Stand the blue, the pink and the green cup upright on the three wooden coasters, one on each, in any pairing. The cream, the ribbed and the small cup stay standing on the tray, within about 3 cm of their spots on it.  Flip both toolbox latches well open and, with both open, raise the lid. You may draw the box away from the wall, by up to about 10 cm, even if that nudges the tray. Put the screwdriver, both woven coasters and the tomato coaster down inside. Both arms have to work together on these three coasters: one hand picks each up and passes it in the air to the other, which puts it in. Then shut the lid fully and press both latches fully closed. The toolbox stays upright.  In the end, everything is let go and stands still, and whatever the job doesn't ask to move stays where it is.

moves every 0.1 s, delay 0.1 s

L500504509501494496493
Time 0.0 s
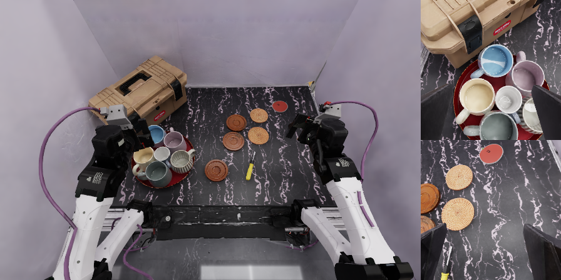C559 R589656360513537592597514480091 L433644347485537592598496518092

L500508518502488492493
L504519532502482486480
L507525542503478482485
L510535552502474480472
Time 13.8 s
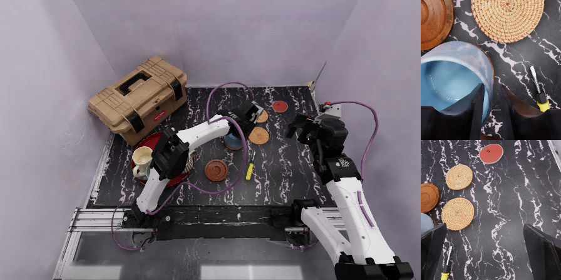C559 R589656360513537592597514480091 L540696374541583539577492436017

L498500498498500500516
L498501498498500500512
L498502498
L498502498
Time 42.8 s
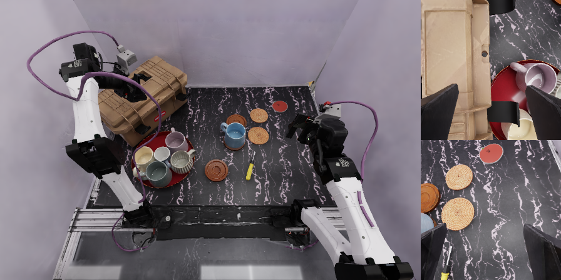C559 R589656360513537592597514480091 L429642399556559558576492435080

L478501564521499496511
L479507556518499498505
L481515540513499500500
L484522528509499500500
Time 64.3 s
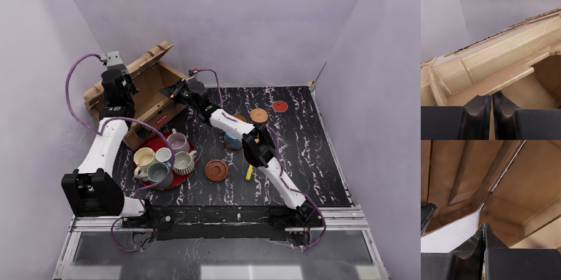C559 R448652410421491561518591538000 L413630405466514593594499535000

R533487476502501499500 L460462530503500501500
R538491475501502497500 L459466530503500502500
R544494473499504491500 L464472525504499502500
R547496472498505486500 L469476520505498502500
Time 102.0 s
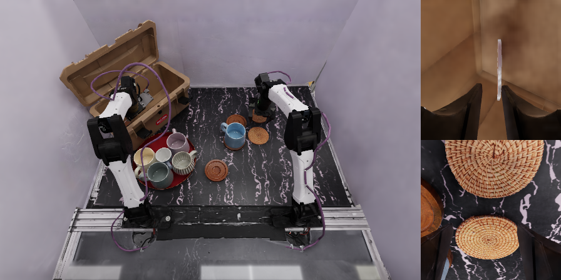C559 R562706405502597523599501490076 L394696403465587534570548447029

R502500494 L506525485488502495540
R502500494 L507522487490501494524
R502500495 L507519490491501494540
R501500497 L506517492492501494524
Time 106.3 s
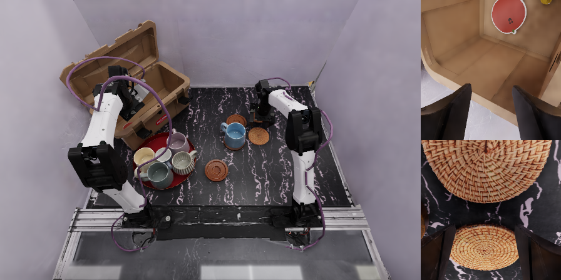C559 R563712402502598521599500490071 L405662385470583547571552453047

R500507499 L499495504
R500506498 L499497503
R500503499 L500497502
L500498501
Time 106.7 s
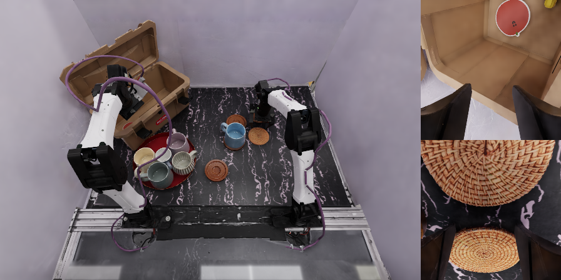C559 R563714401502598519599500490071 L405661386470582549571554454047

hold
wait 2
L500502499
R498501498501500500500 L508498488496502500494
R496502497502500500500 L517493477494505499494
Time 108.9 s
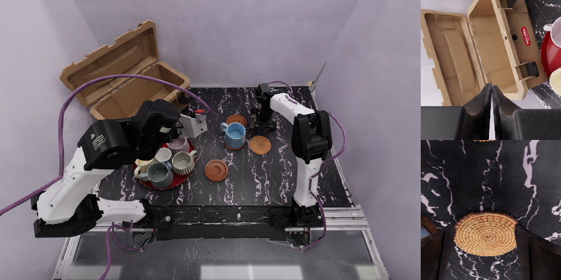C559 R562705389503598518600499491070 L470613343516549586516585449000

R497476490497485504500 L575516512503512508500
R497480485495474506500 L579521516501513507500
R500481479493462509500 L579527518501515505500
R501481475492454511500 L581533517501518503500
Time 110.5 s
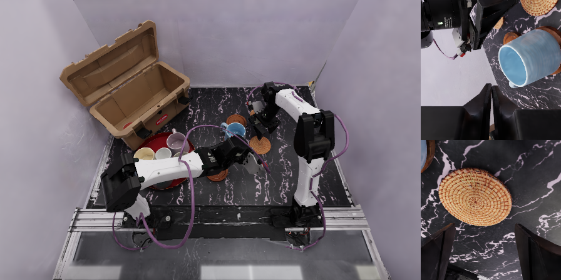C559 R564702380482598498581516557070 L536676357562552559464586463000

R499504496 L537573511503520503500
R499502498 L529569510502515504500
L517557508501509504500
L510547507500505503500
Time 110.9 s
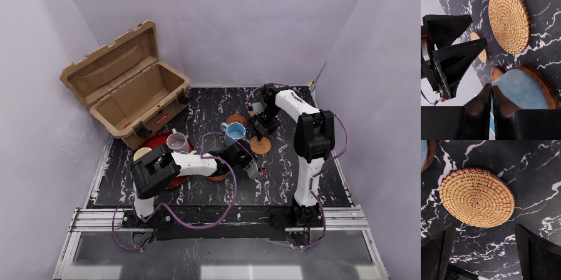C559 R564704379481598496581518557070 L544697361567555550454583469000

L506528505500503501500
L504514504
L503506503
L502505503
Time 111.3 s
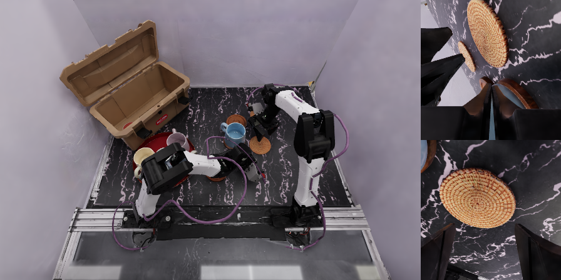C559 R564704379481598496580518557070 L545703361567556549453583469000

L501506502
L501507502
L500508502
L500508500
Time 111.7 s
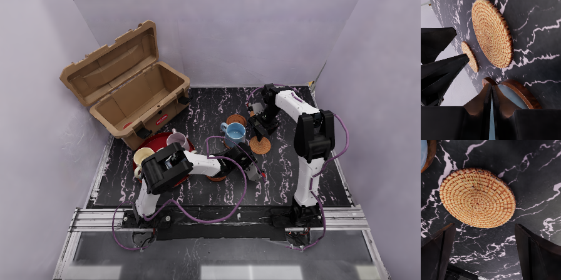C559 R564704379481598496580518557070 L546703362568555549454584470000

L500506499
hold
hold
hold
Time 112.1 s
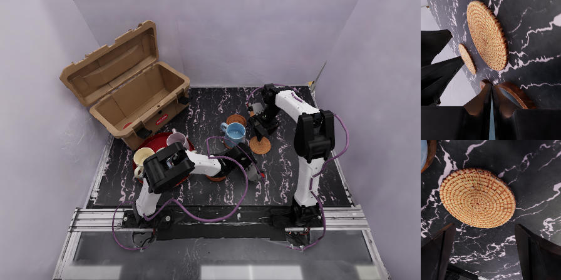C559 R564704379481598496580518557070 L546704362568555548453583470000

hold
R504507505502500500500 L503506500499500500490
R509516509504500501500 L506510501497500500500
R509521508503500500500 L510516502497500500500
R506523506 L513517503497500499500
R501520503501499500500 L511514504
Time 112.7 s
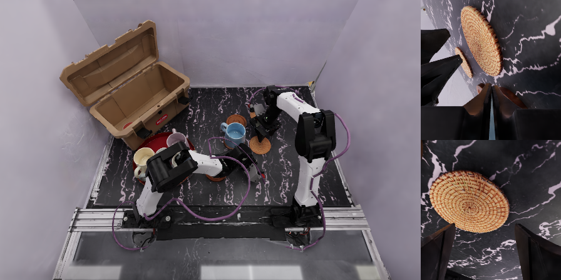C559 R566707380480598498581517556070 L548709363567557547452582470000

R498521499499499500500 L508511503
R499518498 L506508502
R498513499 L505507502499499498500
R493508497499500500495 L504503502
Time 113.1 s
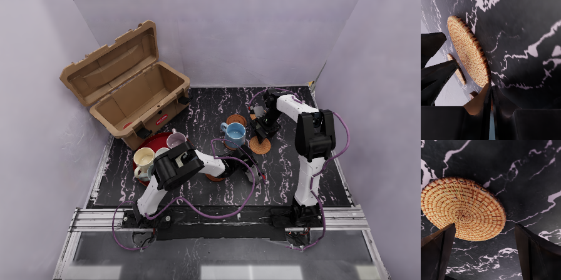C559 R566711379480598498581517556070 L549714363567558546451581469000

R487505494499500501495 L504501502
R484505490498500501491 L503499501
R481503488498500502494 L503499501
R483500492 L502499501
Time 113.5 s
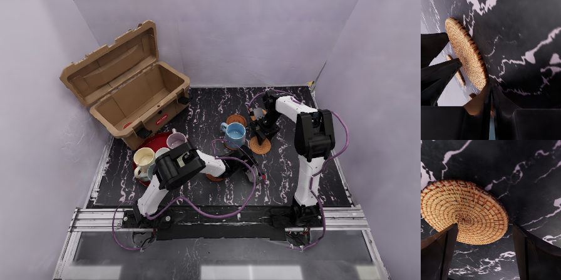C559 R565713378481598496581518556061 L549714363567558546451582469000

R486499495 L502499501
R489498496
R489498496
R489498496
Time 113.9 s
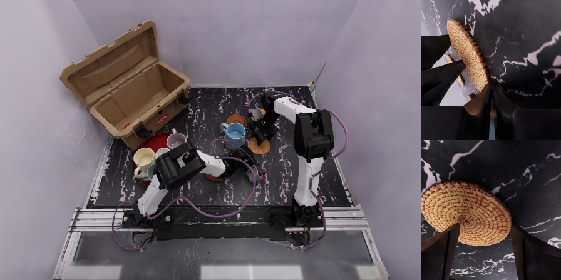C559 R565713377481598496581518556061 L549714363567557546452582468000

R489498496
R490493493498500504494
R491487490495499505494
R491481490494499506492
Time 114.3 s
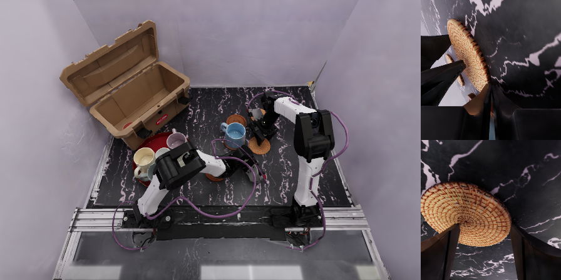C559 R564713378481598498581517556057 L549714363567557546453582467000

R491475488492499508494
R490471488491499509494
R489470485491499510500
R488471484490499511495
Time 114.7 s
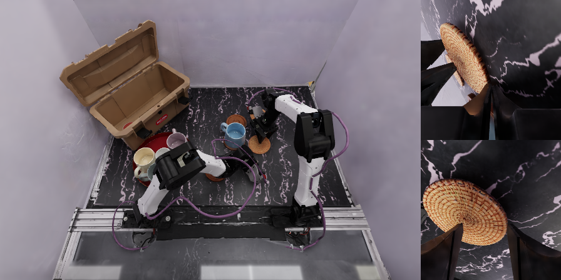C559 R564709379480598497581518556052 L549714363567558546453582467000

R488471482490499511500
R486470482490499512495
R485470481490499512500
R484470481490499512495
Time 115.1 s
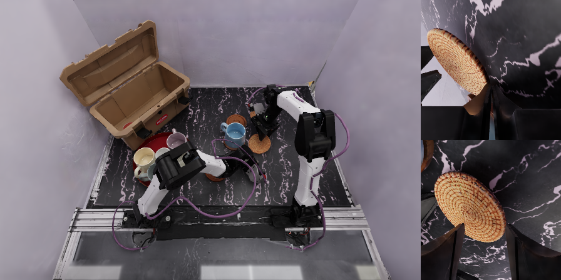C559 R564704379476597495580522555048 L549714363567558546453582467000

R482470480489499513500
R480473480489499514490
R478476478489499515494
R480483479490500513484
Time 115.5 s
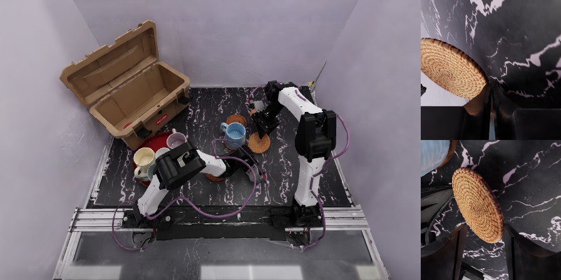C559 R560698376467594489577533554039 L550714364568557546453582468000

R485488486493500509484 L498501499
R492492492496500505484 L497503498
R497494495497500502484 L497503498
R501495496498500501485 L497503498
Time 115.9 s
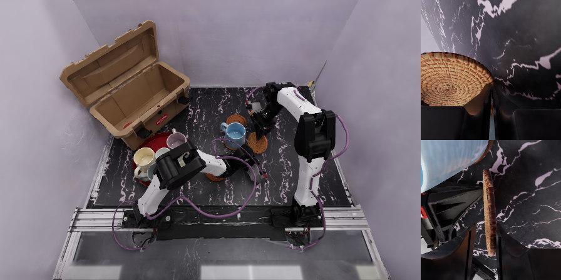C559 R555697373460590485574542552019 L551713364568556547453583468000

R503496497498500500488 L497503498
R504496497498500499491 L492498495
R504496497498500499494 L487492492498499502500
R504496497498500499495 L484485489
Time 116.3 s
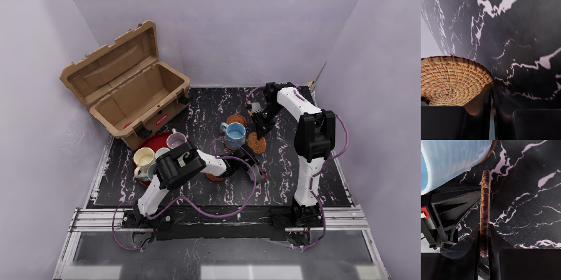C559 R555697373460590484574542552007 L550714364568557546453582468000

R504496497498500499495 L483475489499500500500
R503497500 L488475491
R503497503 L492481494
R502498504 L495490495
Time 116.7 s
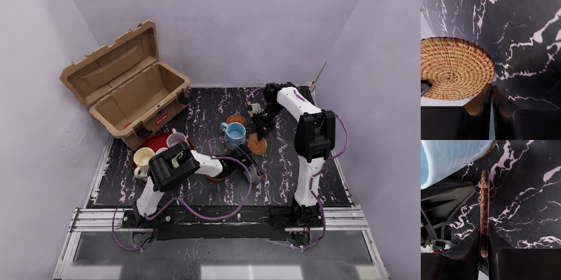C559 R555696371460590482574543551007 L547708362568556547454583469000

R502500504 L494497495
R501502502 L494498495
R501502501 L495497495
R501502501 L496496496
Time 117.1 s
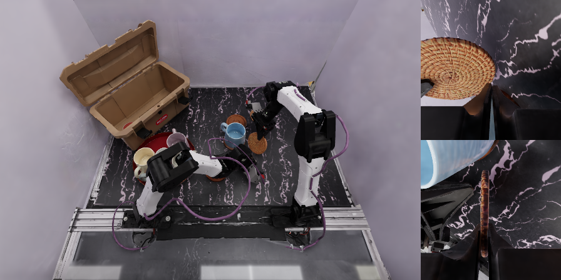C559 R555695372460590483574543551007 L546709361568557546452582468000

R501502501 L498494498
R501502501 L500495499
R501502501
R501502501 L500503499
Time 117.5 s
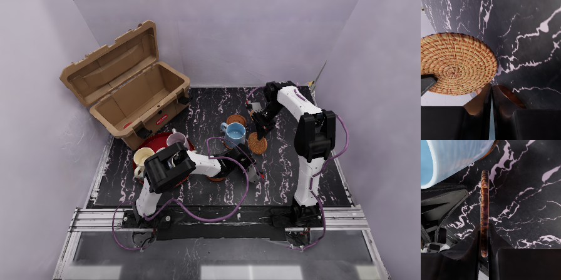C559 R555695372460590483574543551007 L546707361568557546453582468000

R501502501 L499503499
R501502501 L500503500
R501502501
R500502501
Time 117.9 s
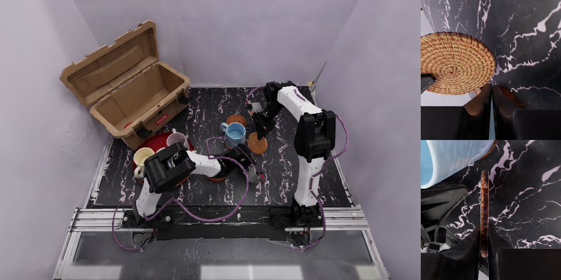C559 R556695372460590483574543551007 L545707361568557546453582467000

hold
R503490497498499500494 L495496497500500501500
R507478494496499500494 L490492494499499503500
R508468496497499500494 L480480488498498503500
R509463497497501500494 L474467484497497501500
R508469494497503502494 L461454479492492496514
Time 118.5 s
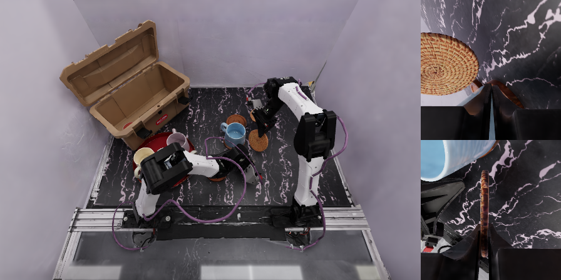C559 R556688374460590484574542553007 L541704358566560545451580465000

R507476490497504503494 L452449476487487492508
R504485481497507506494 L443451476480482489515
R501485476498509509494 L439455478476479487505
R499481462498513513494 L441459488473478487516
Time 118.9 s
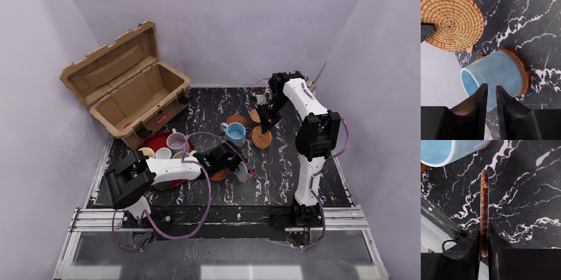C559 R559686371458589482575545549007 L528683351569556547468581451015

R498474456501517516494 L442463499471477487510
R497471451499519517494 L448465509472478487516
R496472451497520517494 L457460515473479486509
R491474463493521518494 L468453522477481485514
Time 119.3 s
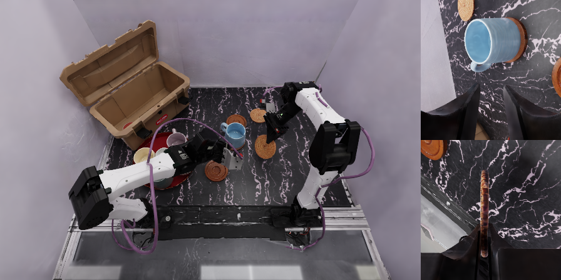C559 R562680356447584487576554536007 L510670353566556550494570429033

R487479471489521518494 L474451526479483485508
R481477484482524520494 L479455532481485486512
R477475491477527522494 L483460536483486487507
R471469502470531523494 L494475539486489490508
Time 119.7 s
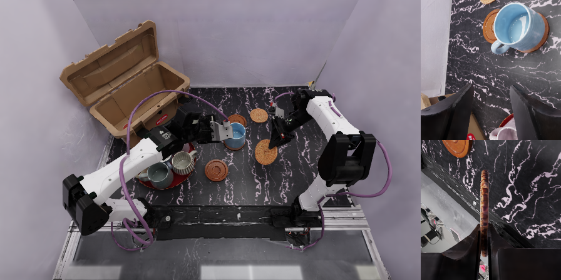C559 R560676351434574490573567515007 L502651364566552554520558421046

R467468509463533524494 L501487540489491492500
R461469525459534523494 L510501531493495496500
R458471539457534522494 L515507525496498498500
R452471556460532517494 L513505516
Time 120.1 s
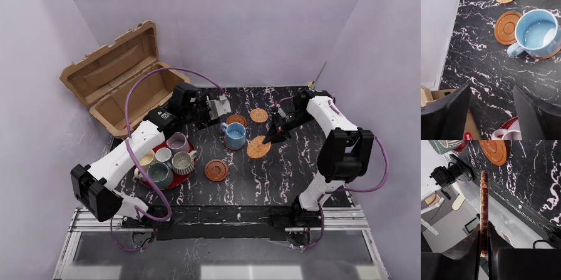C559 R552671356420559491559575471007 L502651374564554555529549418049

R447471566462529514494 L510499512
R443473570465524511494 L508492509502500498500
R444475570466522509494 L507489508503500497500
R452478561470519508494 L507489508503500497500
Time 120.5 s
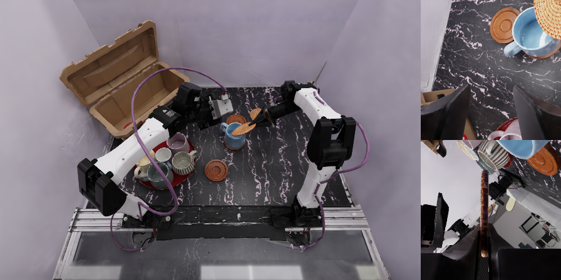C559 R537667376415552493544564437007 L503653375563556554529547417049

R459480553473516507494 L506490508503500498500
R468482538480511507494 L506491508503500498500
R474483529487507506494 L505494506
R483486515491504506494 L502498503
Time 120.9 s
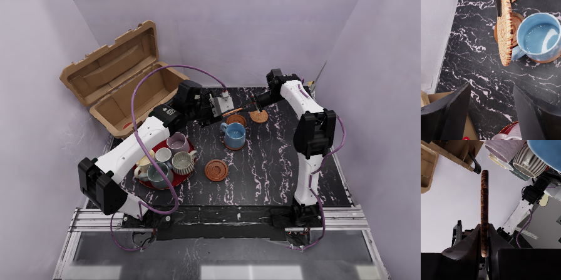C559 R527665391413549495534552421007 L504650377564553555530549418049

R489487506494502505494
R493489500496501505494
R494489499497501505494
R494490498498500505494
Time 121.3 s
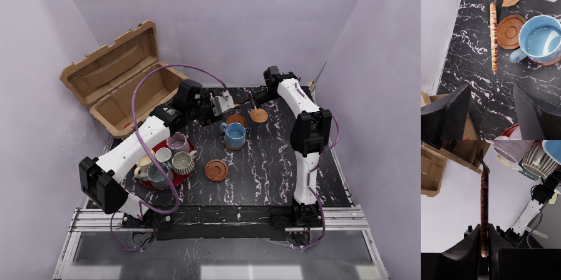C559 R526664393413549496532549419007 L505650377564553555530549418049

R494490498498500505494
R495491497499499505494
R496493497499499504494
R498495498
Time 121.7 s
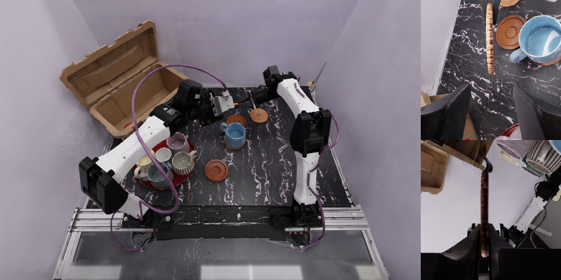C559 R525662392411545495530549418007 L505650377564553555530549418049

R500498498
R501499499
hold
L505503507
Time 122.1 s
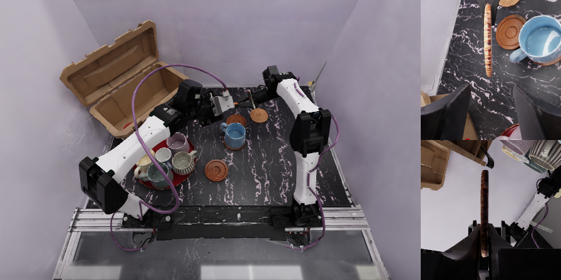C559 R524662392410544494529549418007 L505650377564553555530549418049

L511505513501500500500
L518511519501500499495
L522516522501500499495
L522516518501500500488
L521513514501500500489
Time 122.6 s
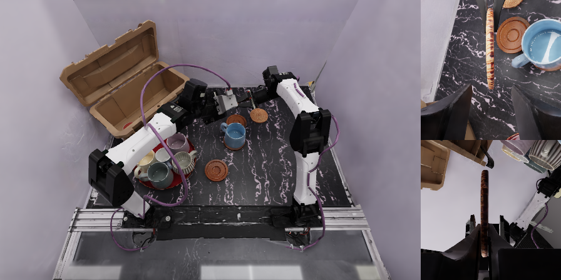C559 R524662392410544494529549418007 L509656383564554554530548417043

L515504508501500500491
L509498505
L504495504502499499488
L502496502502499499494
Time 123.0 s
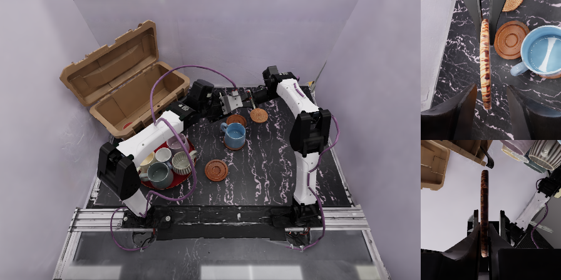C559 R524662392410544494529549418007 L513658385565554554529548417032

L501498501501499500488
L501499501501499500492
L501500500500499500494
hold
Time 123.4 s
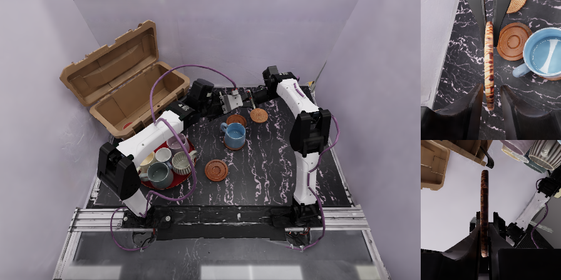C559 R524662392410544494529549418007 L513657385564553555530549418018

hold
hold
hold
L500500501500500500494
L500500501500500500494
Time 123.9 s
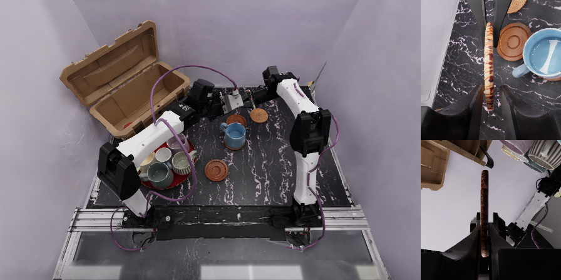C559 R524662392410544494529549418007 L513657385564553555530549418018

L500500500500501500490
L500500500500501500492
L500500500500500500493
L500500500500501500495
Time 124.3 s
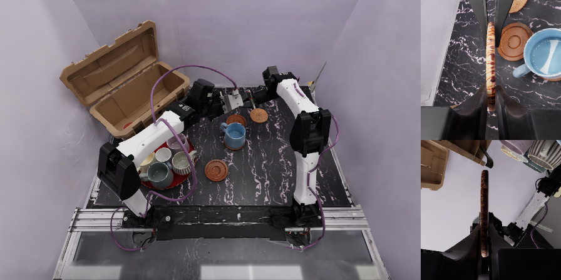C559 R524662392410544494530549418007 L513657385564553555530549418007

L500500500500501500495
L500500500500501500495
L500500500500501500504
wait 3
R500500500500500499514
R500500500500500499512
R500500501501500499510
hold
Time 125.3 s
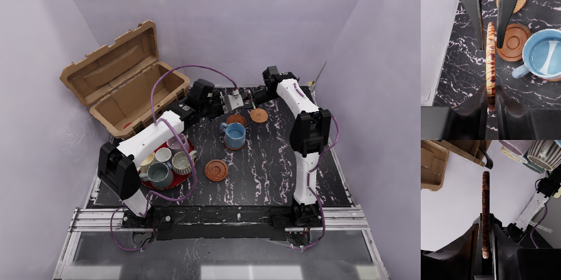C559 R525662392411545494530549418018 L514657385565553554530548417007

hold
R500498500
R499498500500500501517
R499498500500500501517
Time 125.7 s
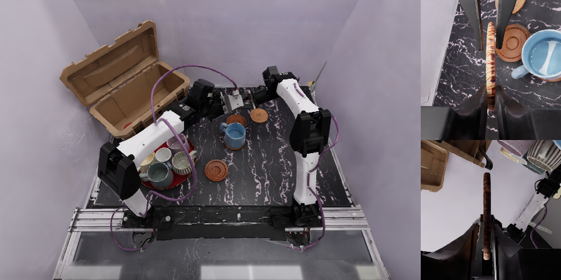C559 R525663392411545494530549418021 L514657385565553554529548417007

R500498500500500501514
R500498500
R500498500
R499498500
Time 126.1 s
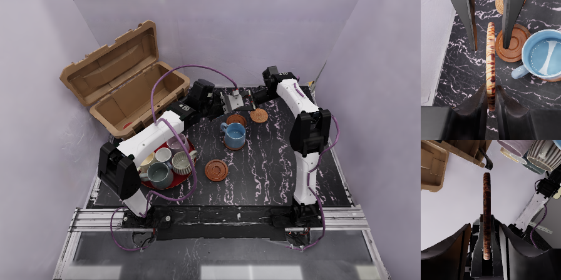C559 R525662392411545494530549418035 L514657385565553554529548417007

R499498500
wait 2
R509495496499499500500
R519491492497498500500
R529488494500498498500
R536491499502498497500
R534508507506497494500 L492498493499499501500
R526527512509496490500 L484495486497499502500
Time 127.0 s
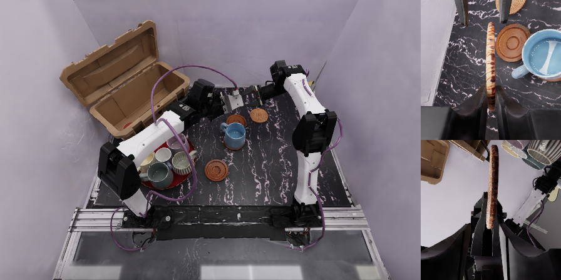C559 R533652392411546498530556423035 L513657385565553554529548418007

R519553518515493483506 L469490483495495505500
R517568523521491478506 L456483480494492507500
R518573529528489473510 L438472485493484509500
R521574535534487470506 L426464491493479511500
